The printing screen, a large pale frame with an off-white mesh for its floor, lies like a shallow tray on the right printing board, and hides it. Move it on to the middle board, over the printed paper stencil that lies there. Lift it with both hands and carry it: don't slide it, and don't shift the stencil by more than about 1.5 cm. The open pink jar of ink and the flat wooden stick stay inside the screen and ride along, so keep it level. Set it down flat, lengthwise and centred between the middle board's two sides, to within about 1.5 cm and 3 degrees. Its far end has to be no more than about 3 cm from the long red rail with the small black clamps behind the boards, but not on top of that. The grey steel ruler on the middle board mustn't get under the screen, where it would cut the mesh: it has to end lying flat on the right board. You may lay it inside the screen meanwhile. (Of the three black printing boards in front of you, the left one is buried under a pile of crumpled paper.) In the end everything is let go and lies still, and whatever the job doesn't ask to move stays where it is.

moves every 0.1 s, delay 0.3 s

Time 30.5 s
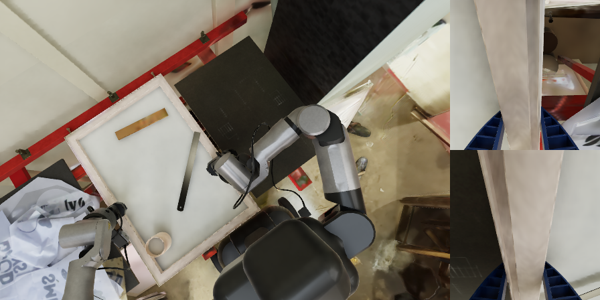C582 R493762279479594528419499441033e561670290 L396761228488598515418500442033e423664161

R492511495 L490511497
R496507497 L494507498
R498507497 L496507498
R498510497 L496509499
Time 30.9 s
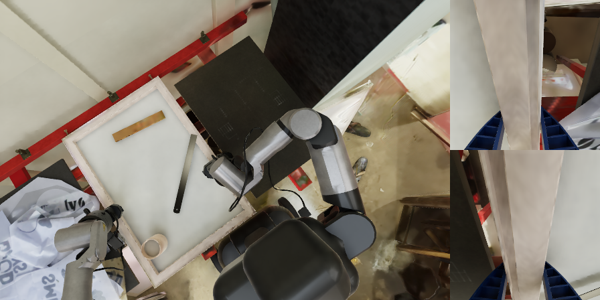C582 R490764277479594528419499442033e556670289 L393764226488598516418500443033e423665160

R499511497e491501496 L497510499
R501510498e493499497 L499509500
R501505499501500499516 L499505501501499500516
R502503499500500499516 L500503501501499500516
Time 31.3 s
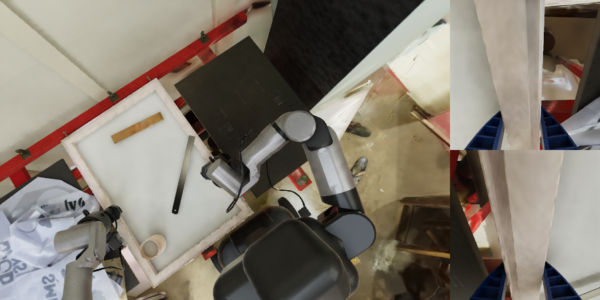C582 R489767277479594528419499442033e553671288 L391767225488598516418500442033e423667161

R502502500500500499513 L500502501501499500514
R505504500 L501502500
R505504499 L501502500
R505504498 L502503500
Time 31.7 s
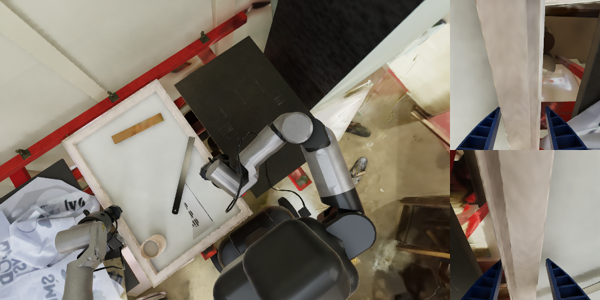C582 R487767277478594528419499442047e552670287 L391768226488598517418500442048e423667161

R504503498 L502503499
R503496499 L501496499
R502490499 L500489499
R499484500 L500484501
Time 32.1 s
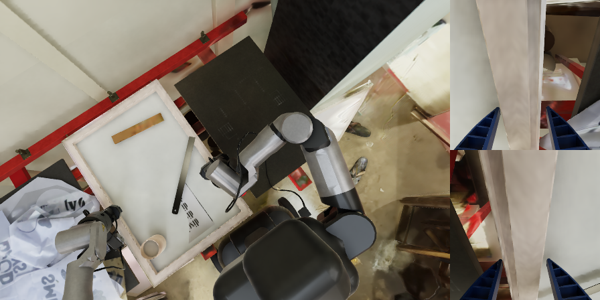C582 R488768277479594528419500442047e552670287 L391768226488598517419500442048e423667161

R499484500 L500484502
R499486501 L500486502
R499487501 L500486502500501500523
R499487501e499486498 L500485502500501500523
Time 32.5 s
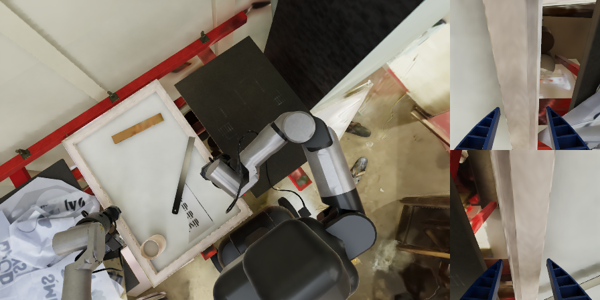C582 R489763276480594528419500442047e553667287 L391763225488598516419500442048e423665160

R499487500e499485498 L499483502501500500513
R499487501 L500483501
R500488501 L500484501
R499491501 L500488502
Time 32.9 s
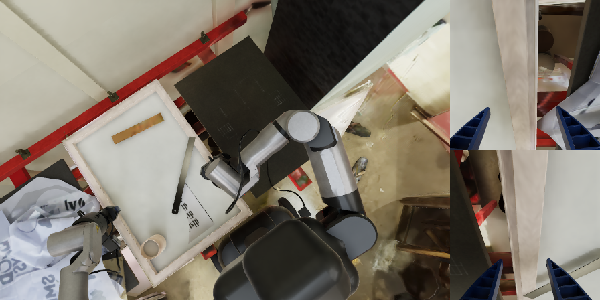C582 R489759276480594528419500442047e553663287 L391758225488598516418500442070e424663158

R499495500 L500494502
L500498501
hold
hold
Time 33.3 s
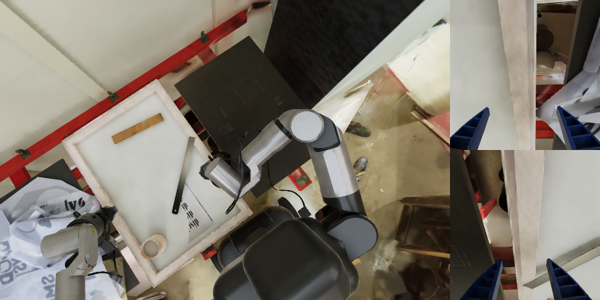C582 R489756276480594528419500442047e553661287 L391753225488598517419500442070e424662157

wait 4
R494501500498506500500
R488502499496511499500
R482502499495515499500
R480503499494517499500
R479503499494517500500
R480504499494517500500e478502486
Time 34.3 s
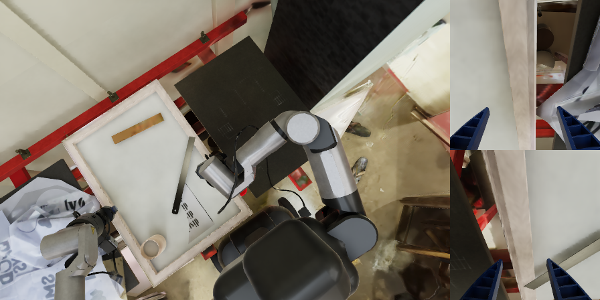C582 R485756276485595526411499454047e549662285 L391753226488598517418500442070e424662157

R480504498494517499500e477501485
R478501501495517499500
R479502500494518499500
R480503499494517499500
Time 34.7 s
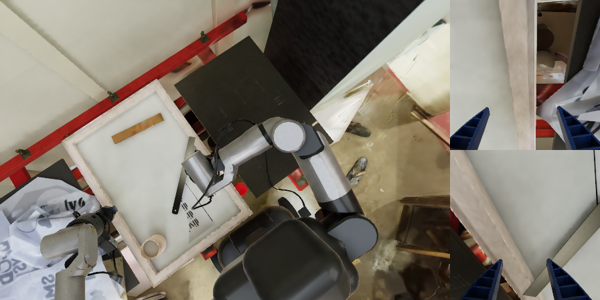C582 R477757275492598519403497477047e541664280 L391753226488598517418500442070e424662157

R488503499497510499500
R490503499497508500500
R490503499496510500500e487500487
R490503499497510499500e486500486
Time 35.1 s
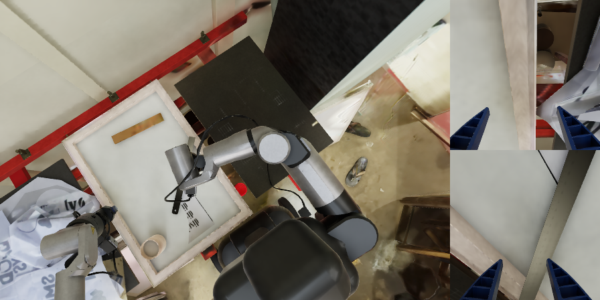C582 R470757275497599514400497498047e533667274 L391753226488598517418500442070e424662157

R491500503500507499500
R493501501499505500500
R493501500498505500500
R494502499498505500500
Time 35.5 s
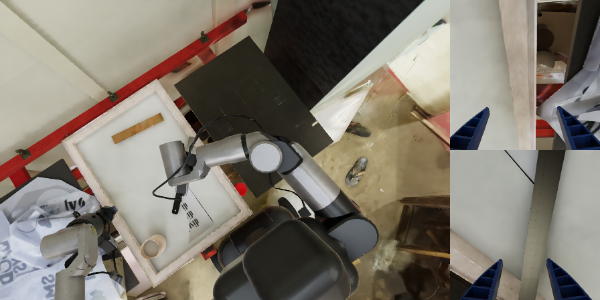C582 R467758274500600510401499511047e529668269 L391753226488598517418500442070e424662157

R495503499498505500500
R495503499498505499500
R496502499498504499500e493500490
R498502499e496497495
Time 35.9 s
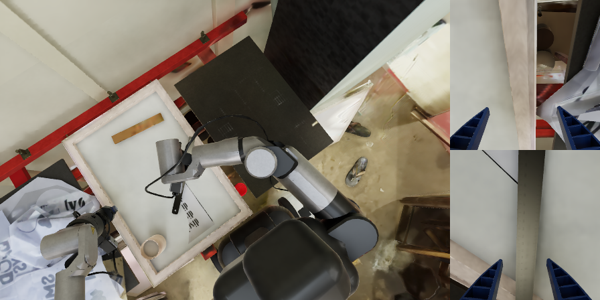C582 R464758274500600507402499518047e526670266 L391753226488598517418500442070e424662157

R499500505
hold
hold
hold
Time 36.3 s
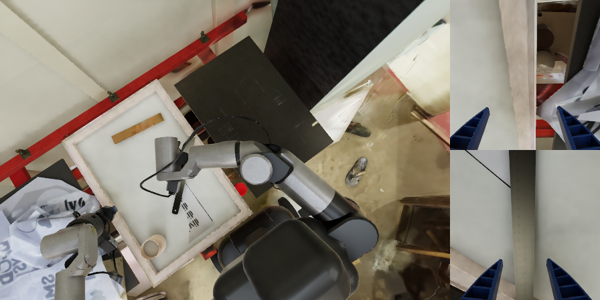C582 R463759274501600505402500521047e524670263 L391753226488598517418500442070e424662157

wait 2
R501509500
R502517500
R503523499
R502523499
R502515500500500500460
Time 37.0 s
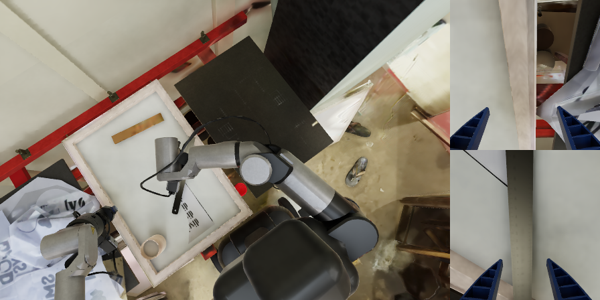C582 R463762274501600506402500521047e524672263 L391753226488598517418500442070e424662157

R502506500500500500460
R502501500500500500466
R502501500500501500475
R502501500500501499475
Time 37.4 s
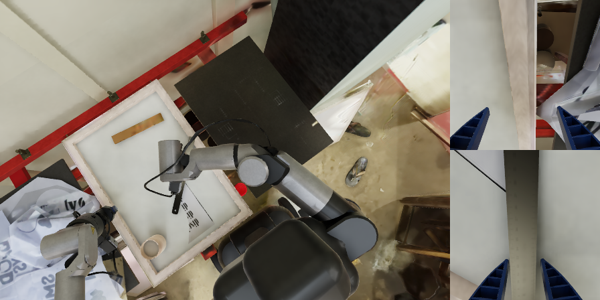C582 R463767274501600506402499521026e524675263 L391753226488598517418500442070e424662157

R501501500500500499475
R500496500499500500490
R501492500497500501490
R500484500496500501490
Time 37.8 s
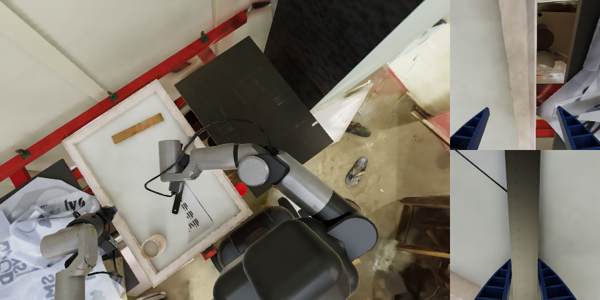C582 R463767274501600506402500521026e524675263 L391753226488598517418500442070e424662157

R499477500495500501490
R498479499496500502490
R498484501497501502490
R498492499
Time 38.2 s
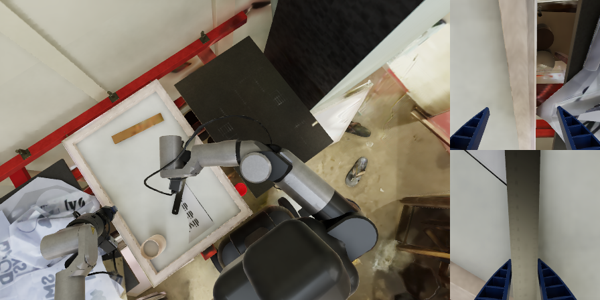C582 R464762273501600500402501521026e526673265 L391753226488598517418500442070e424662157

R498496500
R499498501
R499498500
R499498500
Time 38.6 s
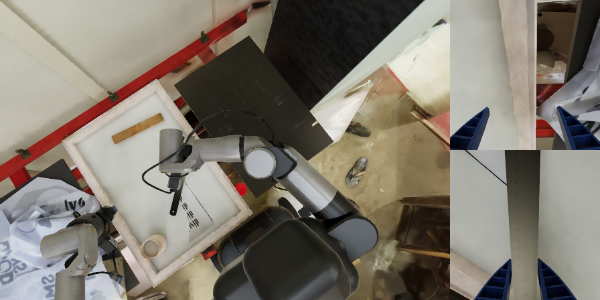C582 R464759273499600497402500521026e527671267 L391753226488598517418500442070e424662157

hold
hold
hold
hold
R507499503
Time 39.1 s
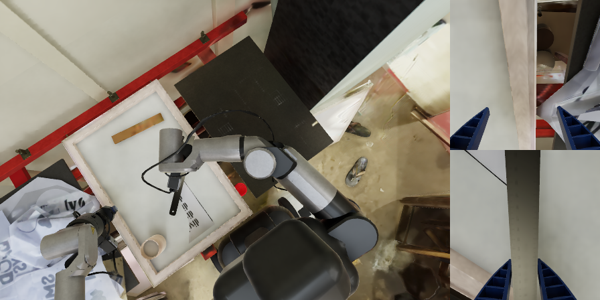C582 R464758274499600497402499521026e528670268 L391753226488598517418500442070e424662157

R514498507500499500490
R524497514
R531497516500498500490
R529498514
R529500513
R532501514500499499490
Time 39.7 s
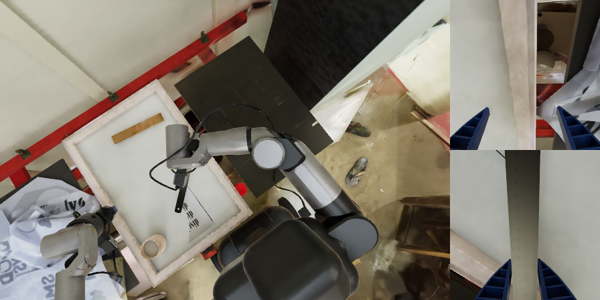C582 R472757278498600497402499519026e534667274 L391753226488598517418500442070e424662157

R535502517
R534503516500499500490
R535503516
R535503516500498499490
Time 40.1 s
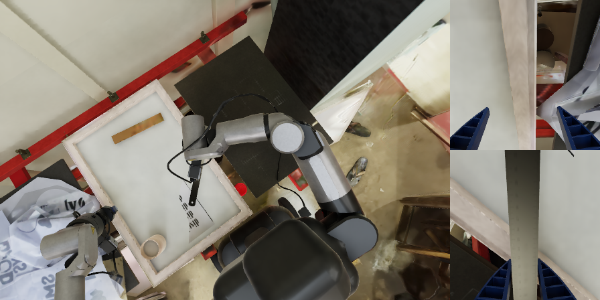C582 R484756284499600498402500518026e546663283 L391753226488598517418500442070e424662157

R534503516
R534503515
R535504515499499500490
R535504515
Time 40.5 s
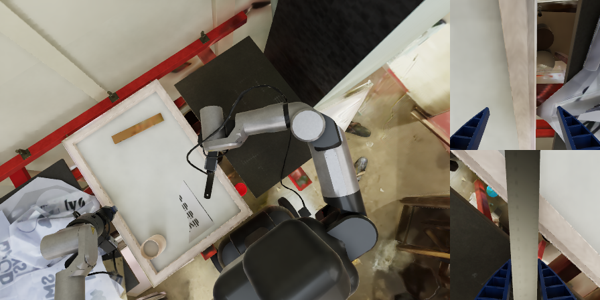C582 R497757291499600498401500516026e558660288 L391753226488598517418500442070e424662157

R535504516500499500490
R534503516
R535503515
R535503515500499499490
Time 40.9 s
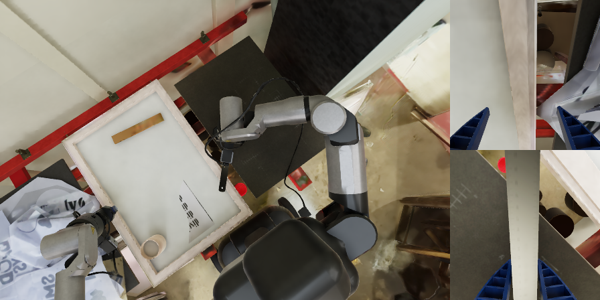C582 R510757298499600498401499514026e570659291 L391753226488598517418500442070e424662157

R535504515e531505501
R533508515499499500490e530508501
R533513513
R531514513
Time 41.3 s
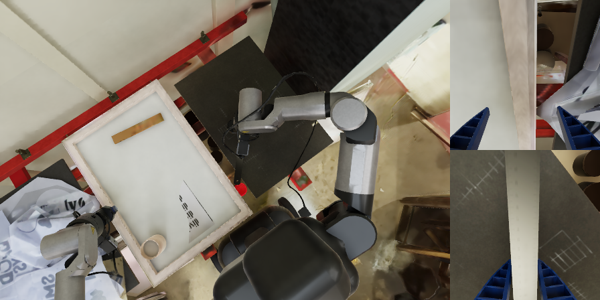C582 R524758305500600499401500512026e582659292 L391753226488598517418500442070e424662157

R528520511
R525525510
R517522505
R509517502
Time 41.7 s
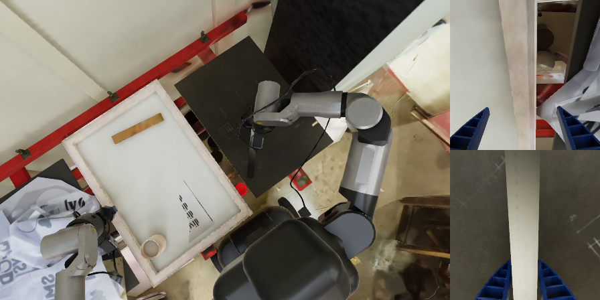C582 R535763311499600498401499511026e591661292 L391753226488598517418500442070e424662157

R503509500500500500521
R502504499500500500521
R501502499500500500517
R502502499
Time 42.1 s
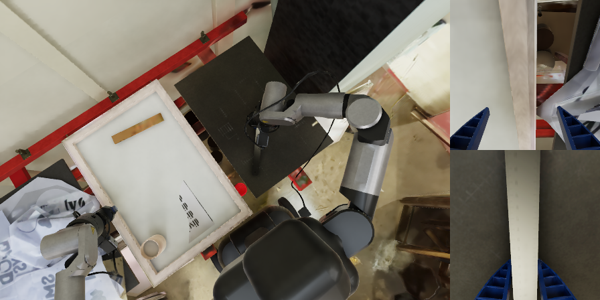C582 R539770312499600497401499511028e593664292 L391753226488598517418500442070e424662157

R502502499
R502501499
hold
R500495500
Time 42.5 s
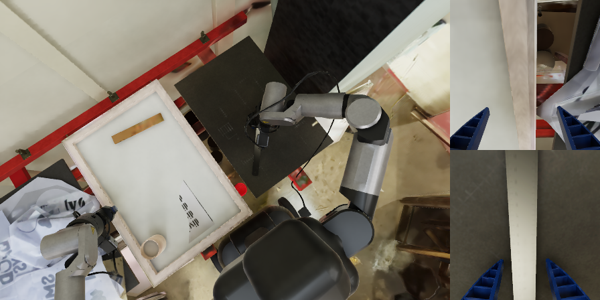C582 R539770312499600498401499511045e593664292 L391753226488598517418500442070e424662157

R500489500
R499476500500500500508
R498467501500500500508
R497463502501499501509e510489496
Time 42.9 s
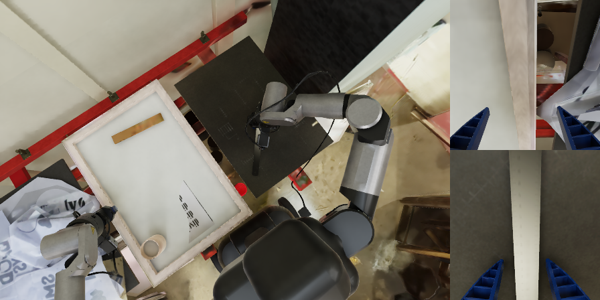C582 R540768312500600497401500512045e594663292 L391753226488598517418500442070e424662157

R497463501501499501506e510490496
R498473500500500501506
R498481501
R499490501
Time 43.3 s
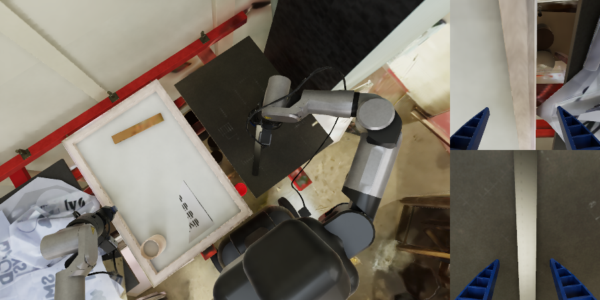C582 R540755312500600497401500512057e596659291 L391753226488598517418500442070e424662157

R498495501
R499498500
R499498500
hold
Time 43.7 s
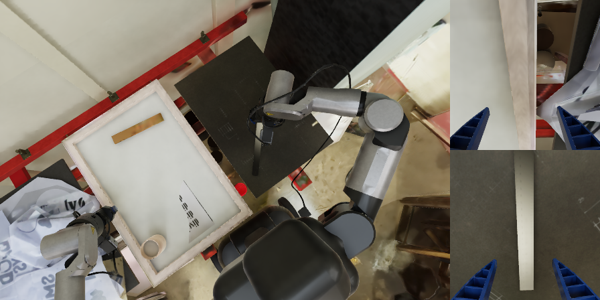C582 R540750312499600497401500512060e598657290 L391753226488598517418500442070e424662157

hold
hold
hold
hold
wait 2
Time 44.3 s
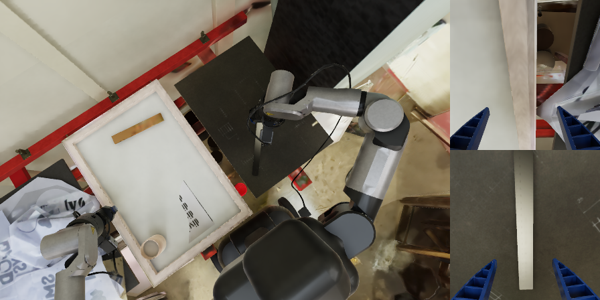C582 R540750312499600497401500512060e598657290 L391753226488598517418500442070e424662157

hold
hold
hold
hold
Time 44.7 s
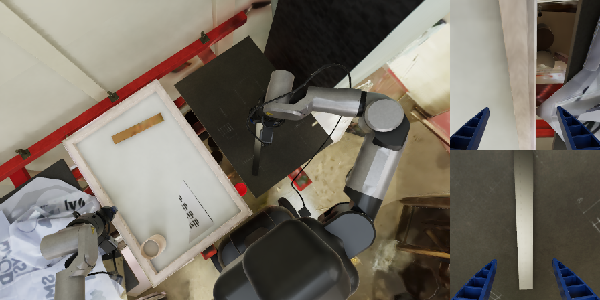C582 R540750312499600497401500512060e598657290 L391753226488598517418500442070e424662157

hold
hold
hold
hold
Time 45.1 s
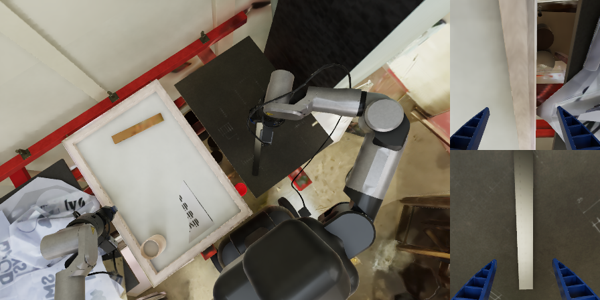C582 R540750312499600497401500512060e598657290 L391753226488598517418500442070e424662157

done
